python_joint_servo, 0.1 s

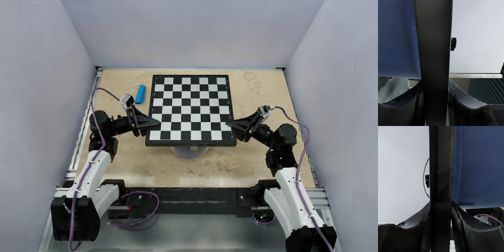R joints 3 38 24 16 -51 91, 212 -137 293, 58 81 1, 1 1 -100, 24. L joints 0 54 29 28 69 -94, 213 129 291, 34 -94 0, 2 1 100, 23. Camera -157 16 958, 48 -1 -88, 0 -100 1
right.servo_j([0.058, 0.668, 0.424, 0.285, -0.885, 1.595])
right.gripper.move(0.024)
left.servo_j([-0.008, 0.946, 0.501, 0.488, 1.207, -1.633])
left.gripper.move(0.023)

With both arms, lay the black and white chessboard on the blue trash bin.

right.servo_j([0.053, 0.677, 0.418, 0.264, -0.900, 1.582])
right.gripper.move(0.000)
left.servo_j([0.009, 0.932, 0.481, 0.498, 1.233, -1.611])
left.gripper.move(0.000)
